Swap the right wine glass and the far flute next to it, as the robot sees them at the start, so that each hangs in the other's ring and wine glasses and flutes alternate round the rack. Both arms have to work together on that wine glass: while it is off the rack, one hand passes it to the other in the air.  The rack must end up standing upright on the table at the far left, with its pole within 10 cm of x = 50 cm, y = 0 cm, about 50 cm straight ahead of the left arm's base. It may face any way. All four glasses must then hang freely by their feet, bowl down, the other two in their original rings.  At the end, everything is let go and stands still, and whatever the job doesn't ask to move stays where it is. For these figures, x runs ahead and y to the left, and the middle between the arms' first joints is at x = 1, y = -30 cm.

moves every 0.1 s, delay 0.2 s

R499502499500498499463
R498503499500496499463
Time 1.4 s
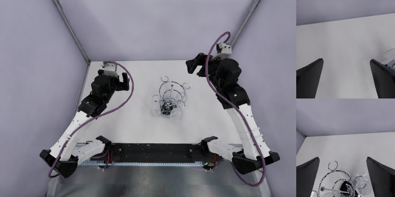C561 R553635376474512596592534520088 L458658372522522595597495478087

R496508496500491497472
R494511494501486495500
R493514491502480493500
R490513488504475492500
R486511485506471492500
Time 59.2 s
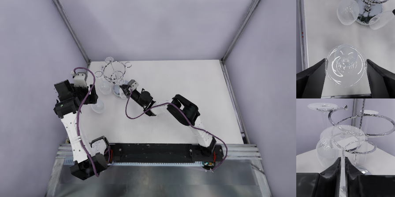C561 R451693383425474560563496577007 L415676355507562579600499492070

R501505501
R501502500
R501501501
R501501501500499500540
R501501501500499500540
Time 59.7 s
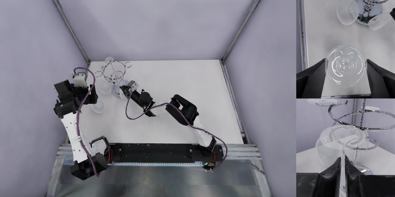C561 R450695383424474560563496577007 L415676355507562579600499492070

R501502501500499500540
R502502501500500500517
R506502499500501500513 L503500500500501500490
R509502497499501500507 L507500500500503500490
R518502488 L516500500500507500490
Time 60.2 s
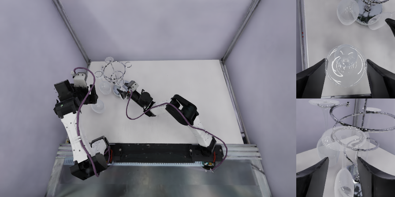C561 R450695383424473559562496578060 L415676355507562579600499492070

R527503481 L526500500500511500490
R535498476499499499500 L537499500500516500490
R538479474501497502500 L544499499500519500490
R529467480503497505500 L534500498499514500490
R526466484503493505500 L534500499499514500490
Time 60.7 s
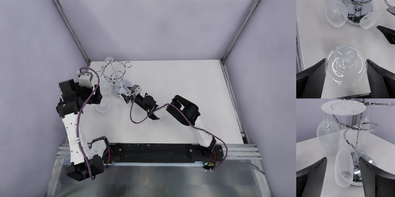C561 R458703378422480559561495579060 L425676356519561577597499477070

R523474486501490504500 L535501500499515500490
R521486487499490501500 L531501500499513500490
R525488484499487500500 L536500502499515499490
R527485479499482500500 L537501506499515500490
R524486479499483500500 L532501507499513500490
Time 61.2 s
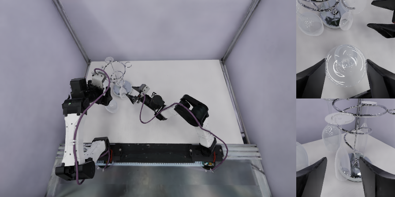C561 R466696375418476553555497584060 L438676356535562571590499457070

R527483478499481501485 L536498510501514499490
R527484474498479500485 L536495513503514499490
R523490474498481499489 L531492514504512499490
R526490474498480499500 L536492515504515499490
R526490472498478498500 L538490517504516498490
